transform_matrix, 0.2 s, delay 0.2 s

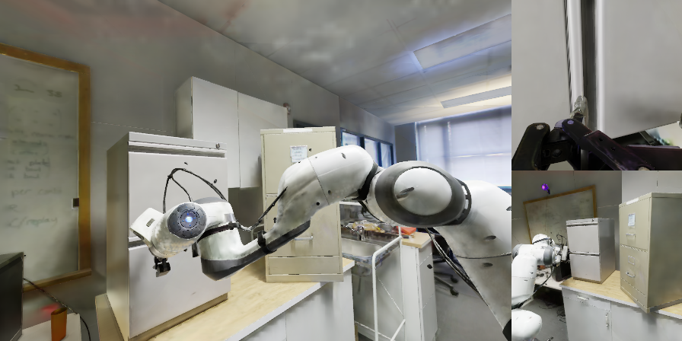R 748 398 473, 92 1 -40, -40 0 -92, 82. Camera 38 527 682, 80 -60 5, -59 -80 -4
matrix: 0.012 -0.395 0.918 0.748 -1.000 -0.002 0.012 0.398 -0.003 -0.919 -0.395 0.473; gripper: 0.082

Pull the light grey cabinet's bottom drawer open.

matrix: 0.018 -0.395 0.919 0.761 -1.000 -0.005 0.018 0.390 -0.003 -0.919 -0.395 0.463
